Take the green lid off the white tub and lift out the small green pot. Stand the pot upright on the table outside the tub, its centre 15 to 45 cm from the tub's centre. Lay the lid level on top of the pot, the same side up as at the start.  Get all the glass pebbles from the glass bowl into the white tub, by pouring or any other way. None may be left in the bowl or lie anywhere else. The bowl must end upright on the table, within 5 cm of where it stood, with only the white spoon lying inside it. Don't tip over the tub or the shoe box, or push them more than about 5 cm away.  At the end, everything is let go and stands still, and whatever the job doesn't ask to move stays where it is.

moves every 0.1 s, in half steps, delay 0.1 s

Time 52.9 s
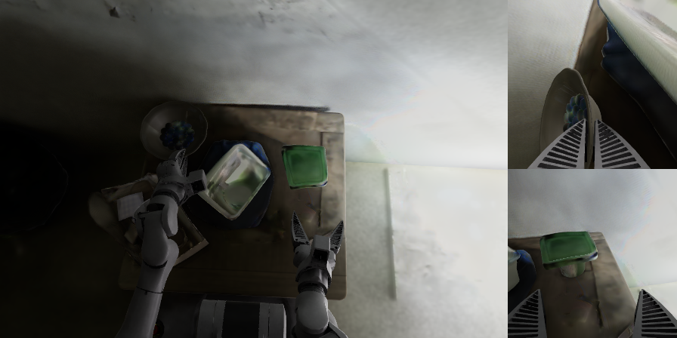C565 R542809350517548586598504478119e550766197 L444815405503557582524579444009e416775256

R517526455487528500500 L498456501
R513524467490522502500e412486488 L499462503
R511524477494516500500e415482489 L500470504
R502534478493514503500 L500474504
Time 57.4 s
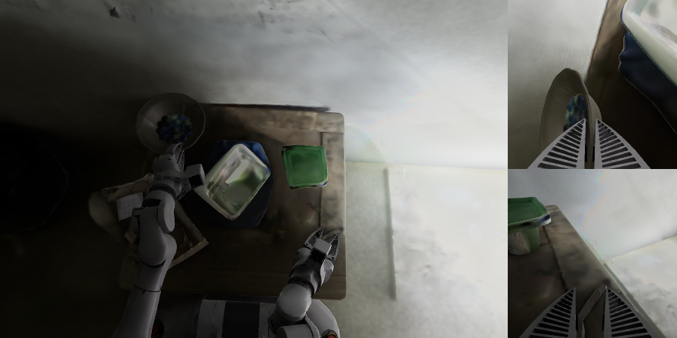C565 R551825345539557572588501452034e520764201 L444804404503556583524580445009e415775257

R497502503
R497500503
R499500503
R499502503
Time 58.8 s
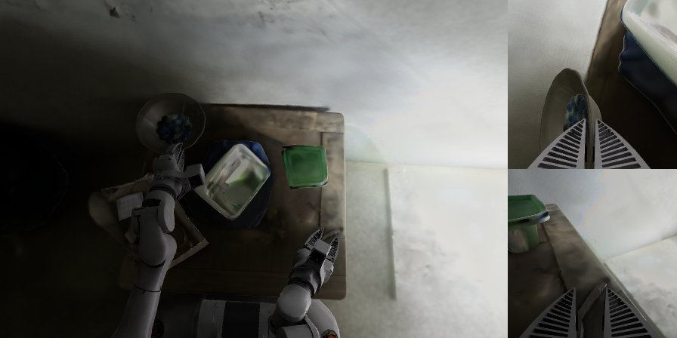C565 R551827345539557572588501452034e521765201 L444804404503556583524580445009e415775257

hold
R500500500500500500466 L502486495500504504492
R500500500500500500466 L504470488502508510492
R500500500500500500486 L511454479505516519492
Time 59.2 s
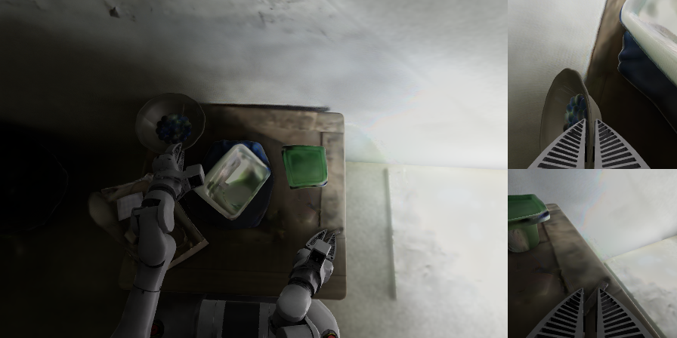C565 R551827345539557572588501452012e521765201 L444802403503556583521581445009e414775257

R500500500500500500493 L515452471505522526492
R500500500500500500493 L517468466504526528492
R500500500500500500493 L515482465504526528492
R500488500 L516494462504526528492
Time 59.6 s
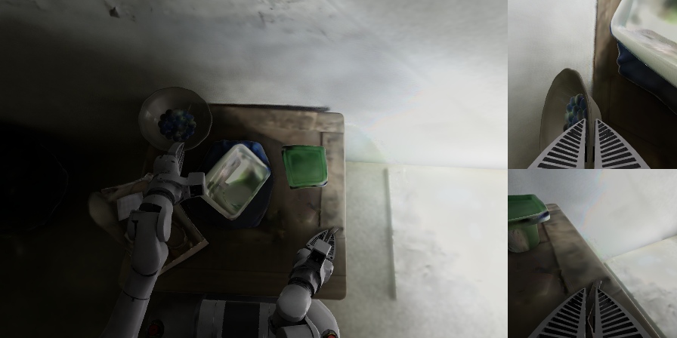C565 R551827345539557572588501452009e521765201 L447793398506553585499585447009e406773255

R500474500 L516496464505524530492
R500450500 L516496464507524529492
R498432501 L515494467506524528492
R496452501 L509500478503516518492
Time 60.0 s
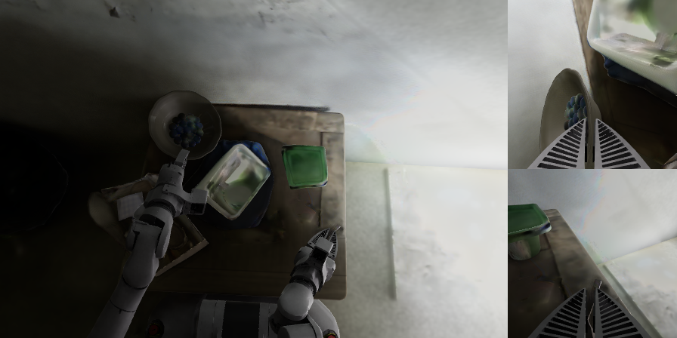C565 R552820345539557572588501452009e521765201 L450791392510551585473584453009e397769251

R494452502502498499493 L507498480502514516492
R491434505501496497493 L511496477503518520492
R493440505 L507496480504516518492
R482444513502490499493 L504496483505516519492
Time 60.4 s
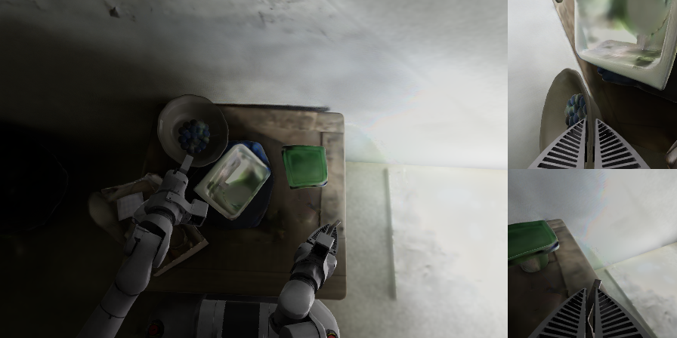C565 R550809345538557573589501454009e520764201 L453791388514551585457580459009e390765250

R468440518503482501493 L503496484505518524492
R470450518503484501493 L501496487504514518492
R463464520503480501493 L498494490505516519492
R447470529504474500493 L500494489505520526492
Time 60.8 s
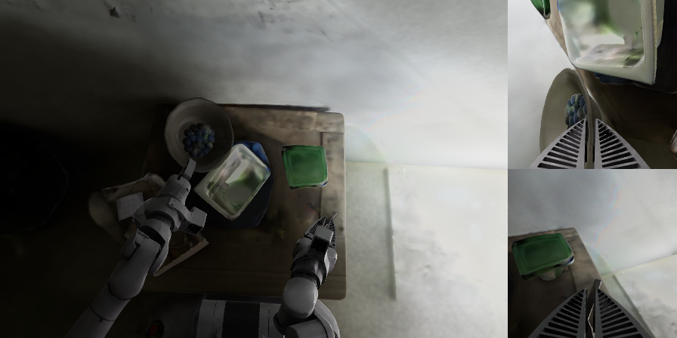C565 R545800348530557577593501463009e522766203 L454790385517550585442575468009e384761250

R447474530504472499493 L502494489507524529492
R448480528504470499493 L502492489507524529492
R451482529504470499493 L500492489507524529492
R449484530504470499493 L502492489506524528492
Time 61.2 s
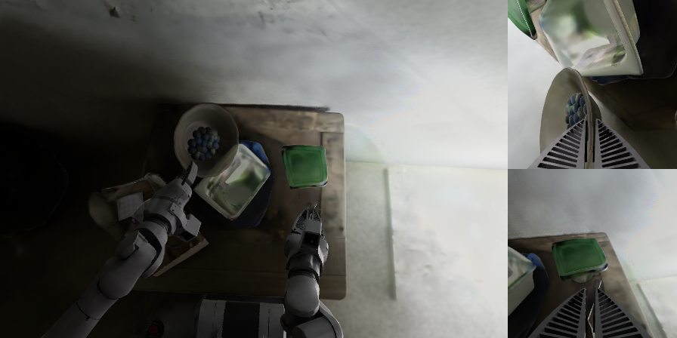C565 R534796353513556582599502483009e528770207 L455789383522550584424562482009e377753251

R449482530504472499493 L503490490509522529492
R449480530504472499493 L505492490509522531492
R449480530504470500493 L510492486514512531492
R451482529504470500493 L515492484520504531492
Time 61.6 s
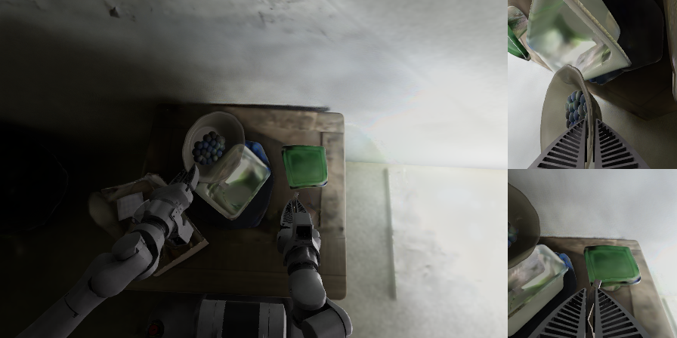C565 R523794358495554584600503505009e537774213 L457787380524549584411545499009e372746254

R451484529504472499493 L518490485523500528492
R449484530504472499493 L516488485524498525492
R450484532506470498493 L515490488521498522492
R454484530506470498493e564506562 L513492489518498519492
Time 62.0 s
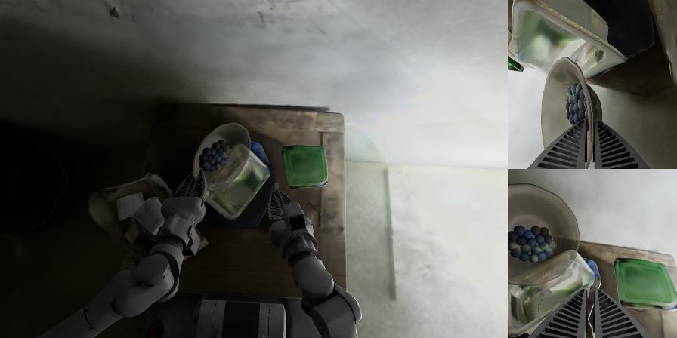C565 R511791363476552582596503526008e546776223 L461786376516540590403525506009e375750255

R452482533506472498493 L509492490517498517492
R454480536506472498493 L507498491517498517493
R473484525504484500493 L501500497511498511493
R476484522504486500493 L499498498508496510493
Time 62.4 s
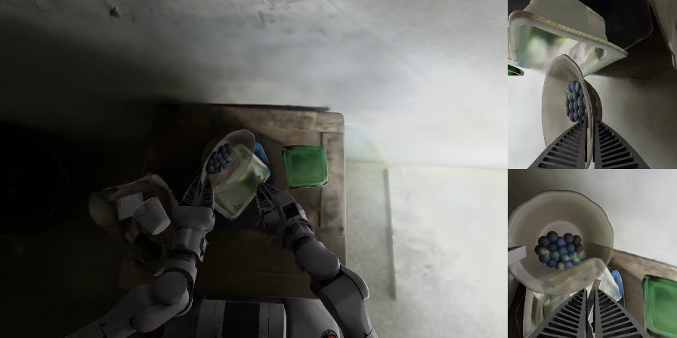C565 R502789368461551577590502544008e557777234 L465786374512531594401512509009e379755255

R465486520503482501493e545490547 L500494496511496511493
R468484523504482499493e549488550 L502498495511498511492
R488488519506492498493 L496498500507498506493e512514487
R484490515504492500493 L496498500506496504492e513516484
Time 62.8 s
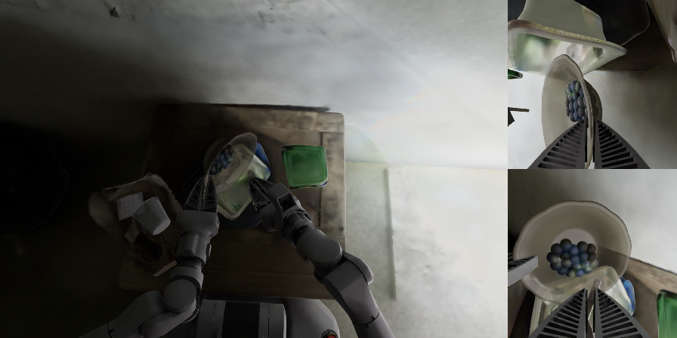C565 R497788370453550573584502554008e564775241 L466785373510525596401504510009e381757254

R478494510503490501493 L499500496505496507493
R483492513502490499493 L499504496504498505493
R485490510502492499493e523490528 L496498500504498505492
R486492509503494501493 L496498500504498505492
